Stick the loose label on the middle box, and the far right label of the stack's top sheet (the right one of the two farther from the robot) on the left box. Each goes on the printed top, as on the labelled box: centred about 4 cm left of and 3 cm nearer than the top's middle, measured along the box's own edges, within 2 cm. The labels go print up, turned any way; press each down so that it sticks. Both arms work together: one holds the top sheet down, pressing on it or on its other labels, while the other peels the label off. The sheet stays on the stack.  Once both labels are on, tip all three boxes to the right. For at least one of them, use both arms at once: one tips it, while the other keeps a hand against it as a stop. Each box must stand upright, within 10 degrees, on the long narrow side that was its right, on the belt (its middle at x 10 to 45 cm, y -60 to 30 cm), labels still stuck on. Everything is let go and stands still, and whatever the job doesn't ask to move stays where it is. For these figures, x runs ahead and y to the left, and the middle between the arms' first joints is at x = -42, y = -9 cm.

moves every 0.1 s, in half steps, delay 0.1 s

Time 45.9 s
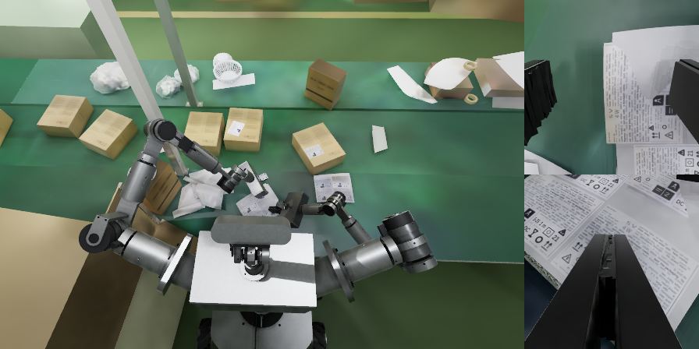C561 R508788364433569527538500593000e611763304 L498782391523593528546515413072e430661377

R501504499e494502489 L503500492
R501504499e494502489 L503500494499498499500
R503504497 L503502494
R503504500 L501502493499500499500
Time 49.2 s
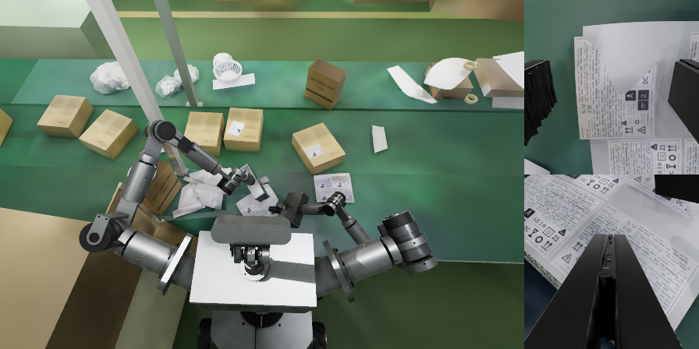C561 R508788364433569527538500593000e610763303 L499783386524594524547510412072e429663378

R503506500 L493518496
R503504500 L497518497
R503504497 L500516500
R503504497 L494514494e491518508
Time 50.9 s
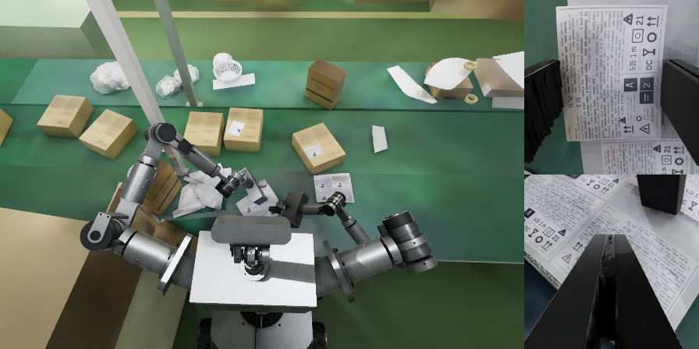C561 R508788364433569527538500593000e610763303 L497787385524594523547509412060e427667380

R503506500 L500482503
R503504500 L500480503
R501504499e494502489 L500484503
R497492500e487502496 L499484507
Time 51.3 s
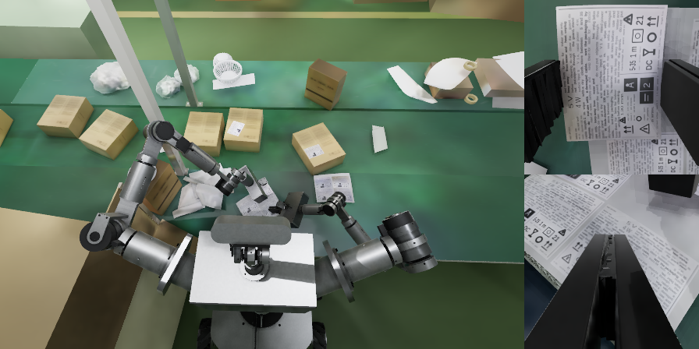C561 R508788364433569527538500593000e610764303 L498783386524594523547509412060e427664380

R493482501 L497482508
R496486501 L497486506
R499486501503500500525 L496486507
R499480501501500501525 L496482510
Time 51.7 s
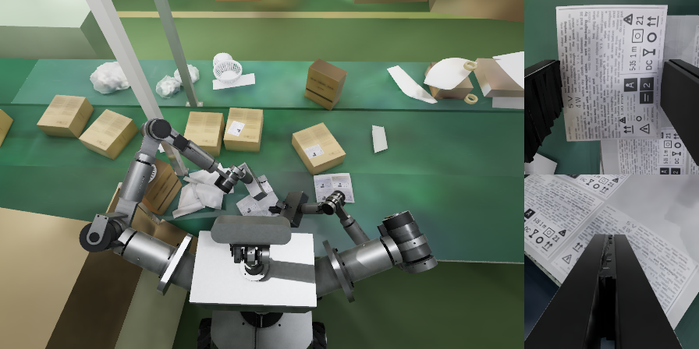C561 R508787364434571526538500593009e608764304 L497780387524594523547509412060e425662380

R500476500500500500533 L496478513
R500476500500502500525 L494478511e480494506
R499484501500500500506 L497488508e486500506
L501498501
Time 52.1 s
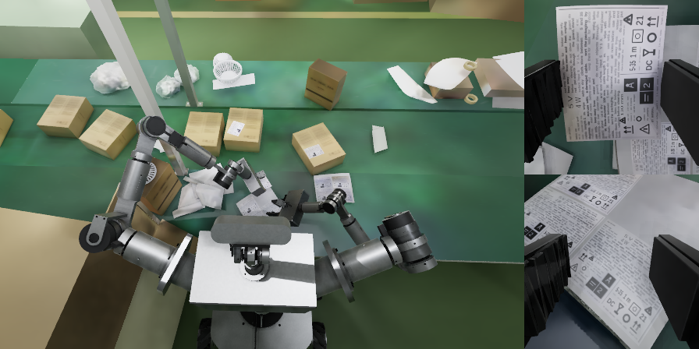C561 R508783364435571527538500592051e607764306 L496775390525594524547510412060e422659380

hold
hold
hold
L499500510500496500500e499502501
L494498537503486500500e497506503
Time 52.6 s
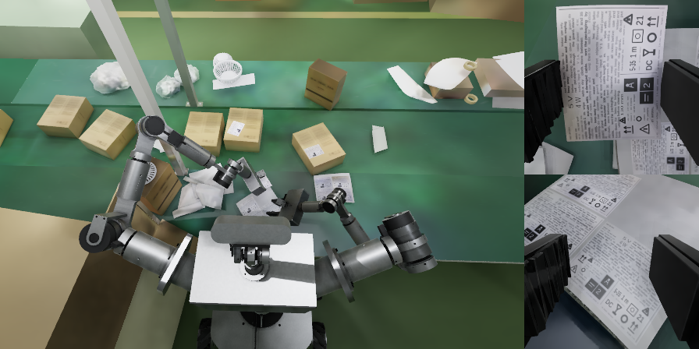C561 R508782364435571527538500593051e606764306 L496775390525594524547509412060e421660380

L488498571504470499500e496510504
L477496602504456499500e493516507
L461494626506444500500e491520508
L443492641507434499500e490526510
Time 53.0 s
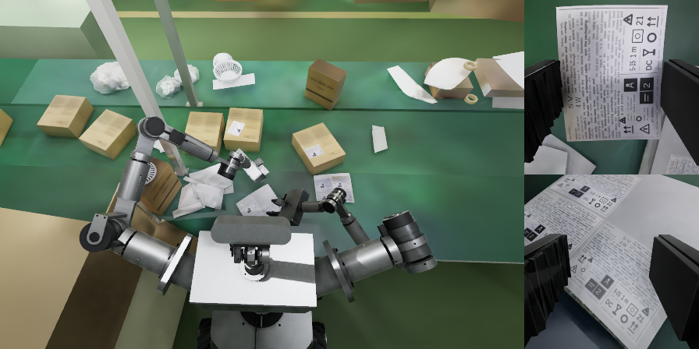C561 R508782364435571527538500593051e606764306 L491774412516593534573512432060e420663382

L425492645506426497500e486528511
L405490643504420496500e486530511
L388490631506418494500e484530510
L372490618506414494500e483534511
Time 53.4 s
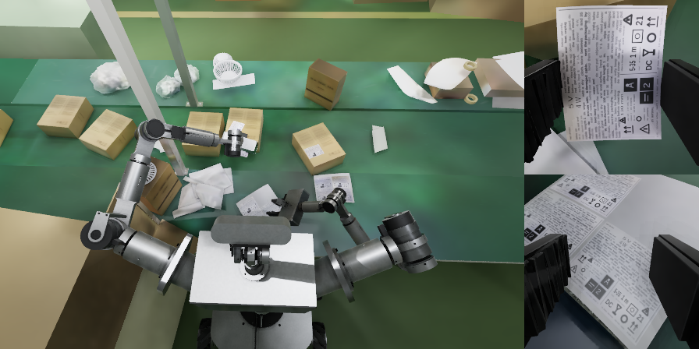C561 R508782364435571527538500593051e606764306 L474772439499591541597512478060e418668383

L368488597503416494500e484534510
L365488577501418493500e484532507
L371490558503422492500e484530507
L380492541503428492500e484530507
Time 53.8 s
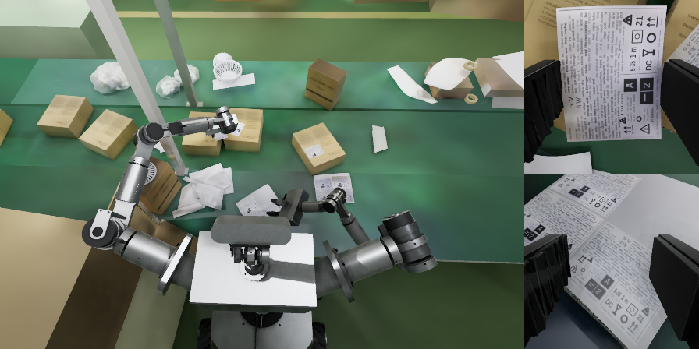C561 R508782364435571527538500593051e606764306 L445769459478591535591507541060e414675385

L391492527501434493500e486528506
L408494515501444493500e489524503
L426496508501456493500e489516503
L448496504501468496500e492512503
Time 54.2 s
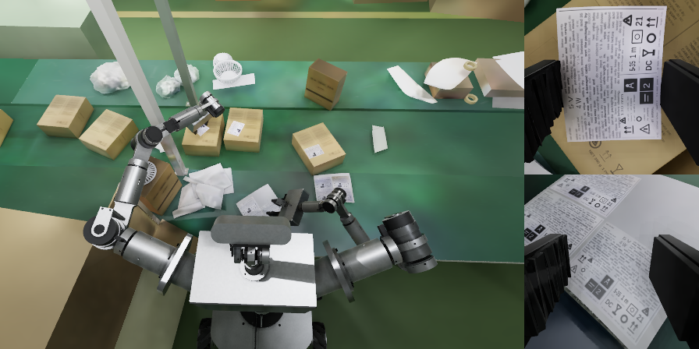C561 R508782364435571527538500593051e606764306 L421767464469592523560501580060e411680386

L473498501500482497500e496508501
L492500500e497502500
hold
hold
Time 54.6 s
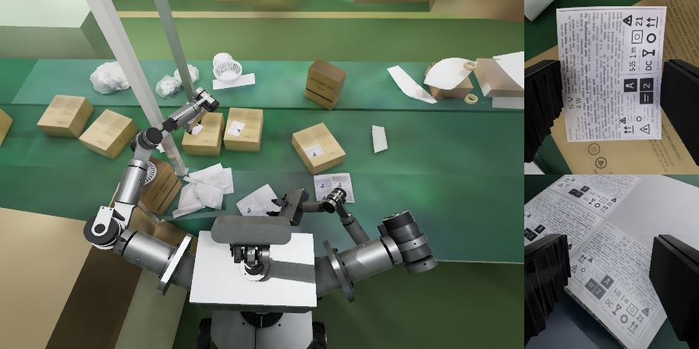C561 R508782364435571527538500593051e607764307 L417766465468593520553500585060e411682387

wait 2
R506498509504498499500 L500508500
R511496517509496494500 L499516499
R514496520510494493500 L499520499
R513494518511494494500 L499522499
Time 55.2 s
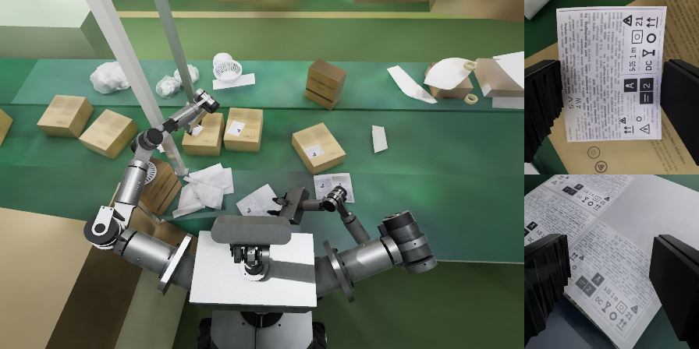C561 R510782366436571528536496593051e607763308 L417769465468593520553500585060e411683387

R514494520511494494506 L499524499
R514494520510492496506 L499524499
R515494521509494494500 L499518499
R514494520510494493500 L500510500
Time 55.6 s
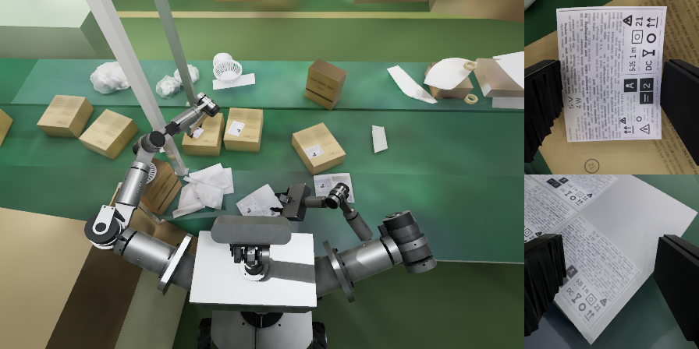C561 R513781370437571531531487594056e610762312 L417773465468593520553500585060e412686386

R514494520511494494505 L500504500500500500514
R515494521511494494505 L501502499500500500513
R514494520510494493500 L494492503
R514496520510494493500 L490484507
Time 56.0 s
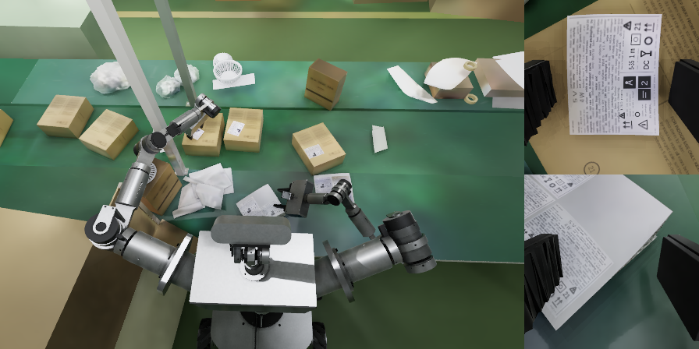C561 R516780375439572533526478594061e613761316 L417774464468593520553500585073e412687386

R514494520511494494500 L487490510500500500482
R515494518511494494500 L484496510501500499482
R515496518510494493500 L486500508501498499476e496504501
R514496520509494494500 L491502506500500500480e508514497
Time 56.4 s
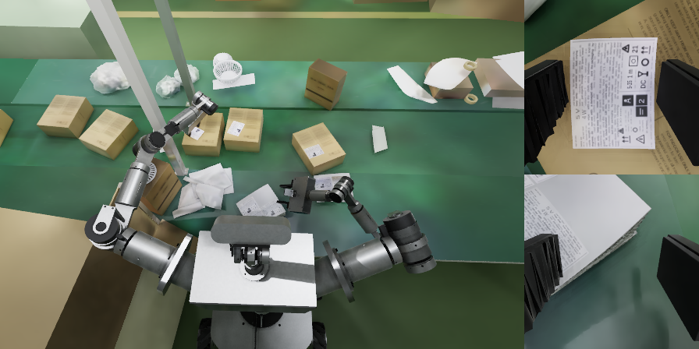C561 R519779379441572536521470593061e616760319 L414773466469593520553500585051e411687386

R514494520510494496500 L494510503501500501479
R515494518511494494500 L500514500500500500483
R515494518510494493500 L501514496500500500494e508514497
R517494520510494493500 L504516493
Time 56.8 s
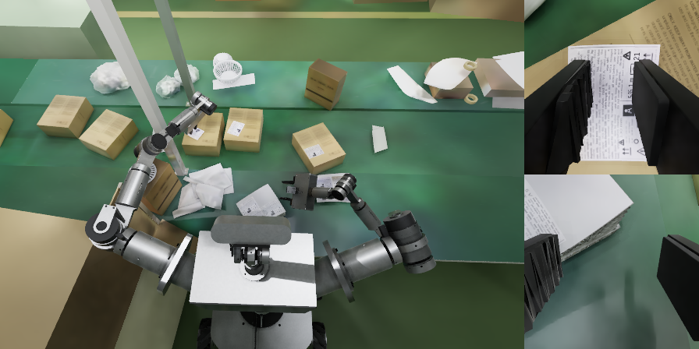C561 R523777384443572539514461591061e619758322 L413775467468593521553499585025e412689386

R515494518511494494500e508496503 L503512494e504502499
R515496518511494494500e508496503 L504508496e506502500
R515496518509494494500 L501506496
R515496518510494493500 L500504497
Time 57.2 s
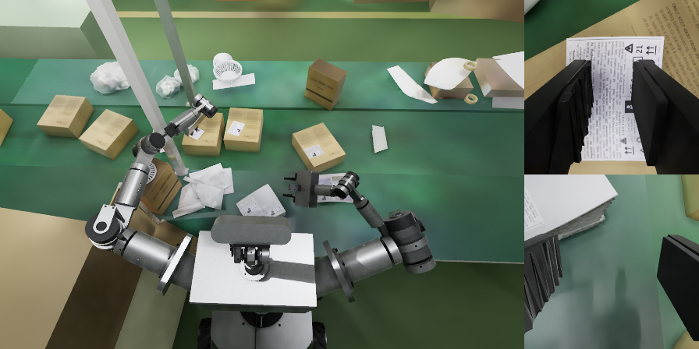C561 R526776387444571542507454588061e622756324 L413775466468592521553499585025e411688386

R515496518510494493500 Le507506499
R515494518509494494500 Le508506497
R510496513506496497500 Le508506497
R508492506507496496500 L496494504e513510496
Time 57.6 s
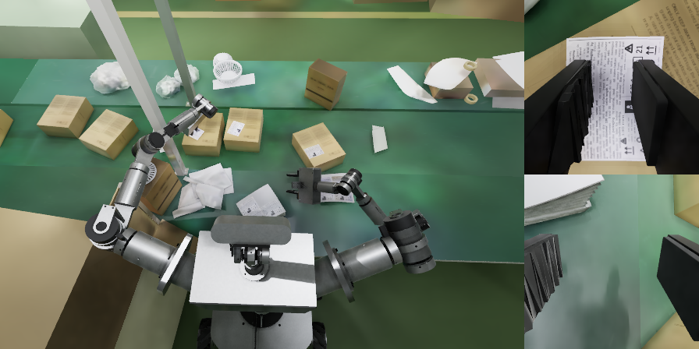C561 R529775391445571544502448586061e625755326 L413775466468592521553499585025e410688387

R510486504509494494500 L493484510e518514496
R507490504506496497500 L496488507e516512496
R510488507507496496500 L499486501500500500491
R513484507509494494500 L500480500500500500491
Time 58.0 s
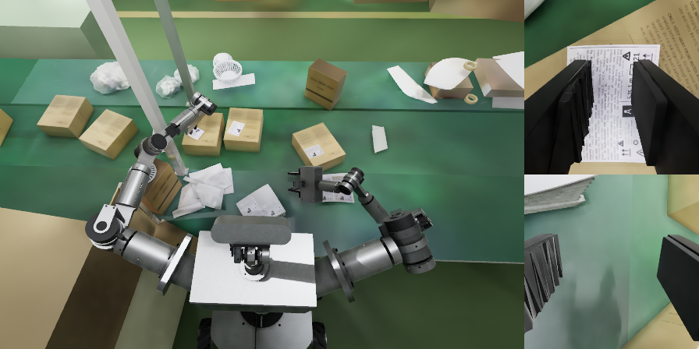C561 R531773392446570546498444583061e627753327 L413774467468593520553500585022e412689386

R513480507510494496500e507496501 L499478499500500500490e499482501
R514480509511494494500e507496501 L501474501500500500492
R513482507510494493500 L500472500500500500490e503486500
R513482507510494493500 L501476501500500500492
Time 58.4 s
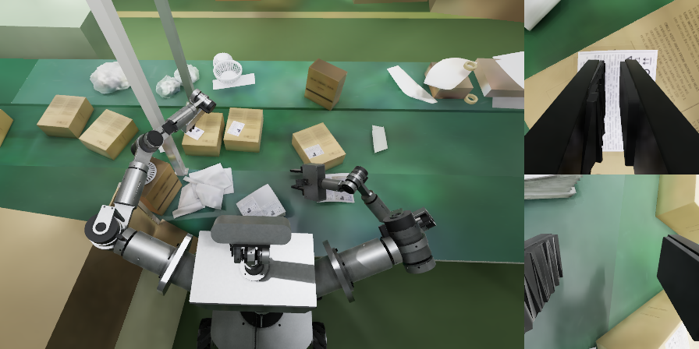C561 R533769394446569549492438578061e629752328 L412770466468593520553500585005e410686387

R507490504506498497500 L499486501e504494499
R503498503 L501496501
hold
hold
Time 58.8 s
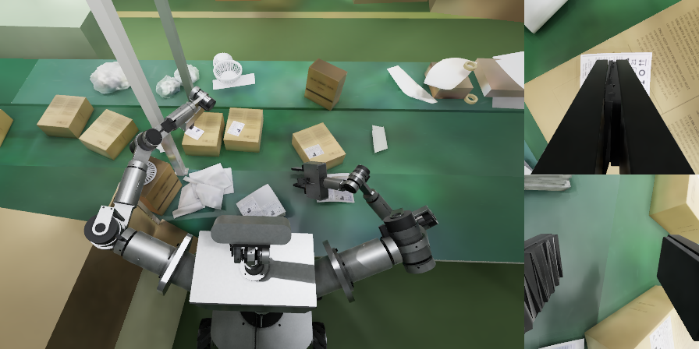C561 R535767394447568550489436576061e630751329 L412767467468593520553500585000e410684387

hold
hold
R503500503e501500499
R510498510503498497500e501500496
R518498521504498496500e500502494
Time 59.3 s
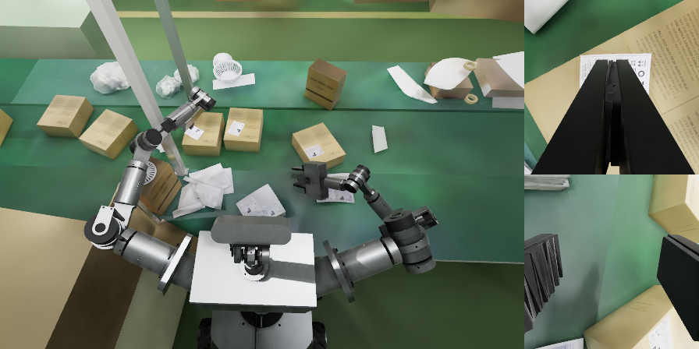C561 R535767395447568551489435575061e630751329 L412767467468593520553500585000e410684387

R528498531506498494500e501502493
R538498538507496493500e501502490
R547498544509496492500e500502489
R556498548507496490500e500502489
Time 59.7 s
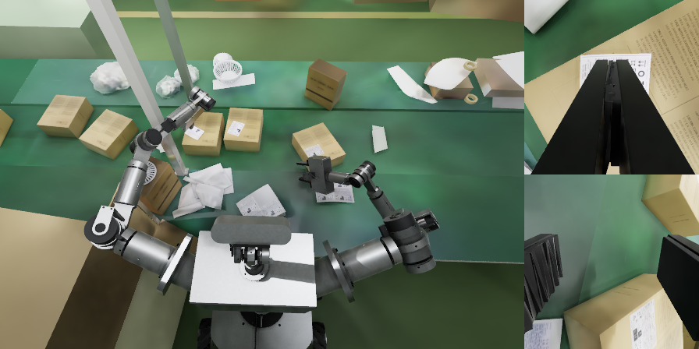C561 R542766402449568553483432571061e630751327 L412767467468593520553500585000e410684387

R566500550509496489500e500502489
R572500550510496487500e503502486
R578502547509494489500e503502486
R583504547509494489500e501502484
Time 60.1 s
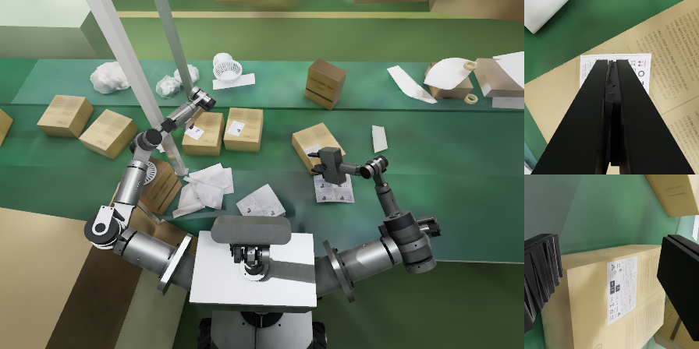C561 R557766413453568556474429565061e630752325 L412767467468593520553500585000e410684387

R588506543509494489500e503502483
R586506536510494490500e503502483
R588508529510494490500e503502483
R586510524507494490500e504500487
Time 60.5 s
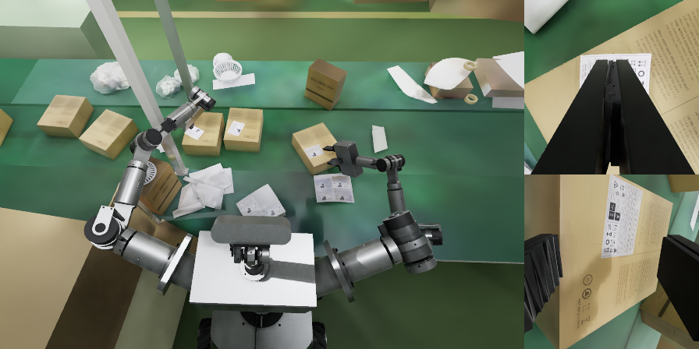C561 R578767423456568559462427557061e631752321 L412767467468593520553500585000e410684387

R582508520507494490500e504500490
R576508514509496492500e503500489
R571508512507496493500e503500489
R561508507506496494500e503500492
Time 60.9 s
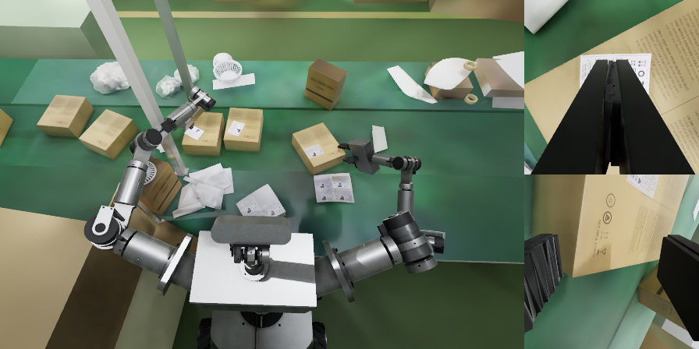C561 R595769427459568561455427551061e632752319 L412767467468593520553500585000e410684387

R548506506504498496500e501500493
R534506503503498497500e503500494
R520502500e501500496
R507502499e501500499
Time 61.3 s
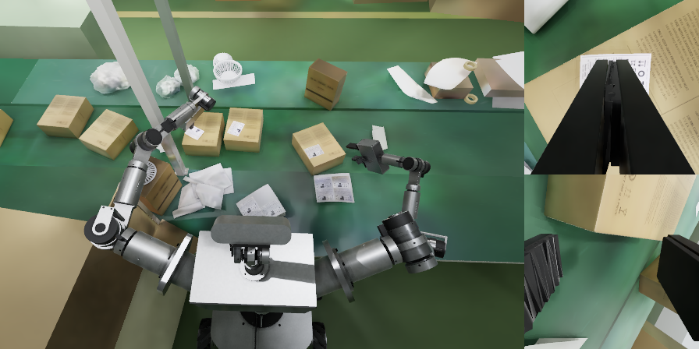C561 R602769427459567562452426548061e632752318 L412767467468593520553500585000e410684387

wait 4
R497500503
R496502504
R494506506
R494510506
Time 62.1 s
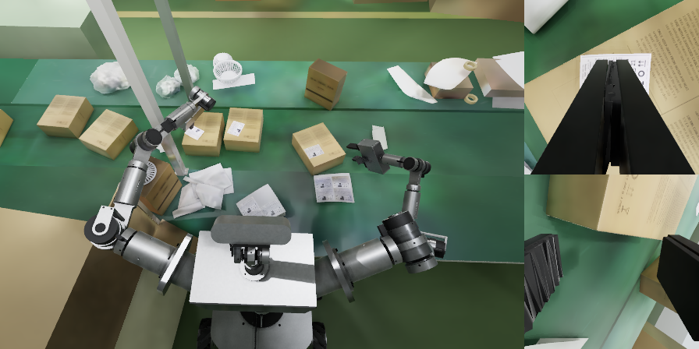C561 R602770427459567562453426548061e632753318 L412767467468593520553500585000e410684387

R494512506
R493516504
R493520504
R496522504
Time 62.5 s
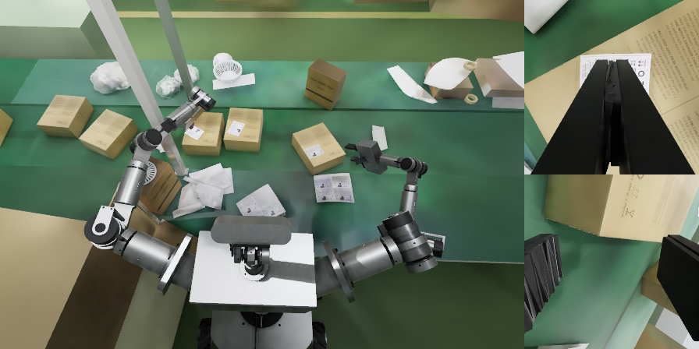C561 R601773429459567562453426548061e630753318 L412767467468593520553500585000e410684387

R496526504
R494526503
R496518501
R496518501
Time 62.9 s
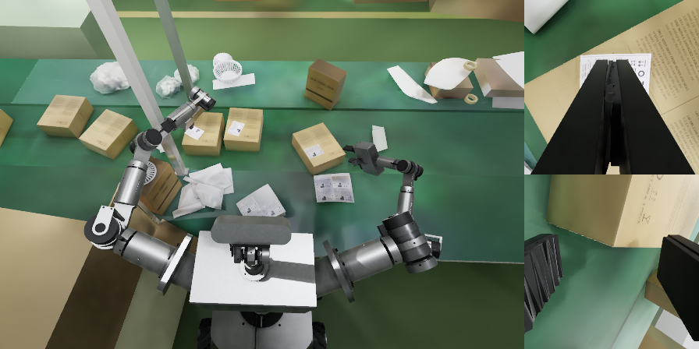C561 R600778430459567562453426548061e628754317 L412767467468593520553500585000e410684387

R496524504
R497524503
R497518500
R497512497
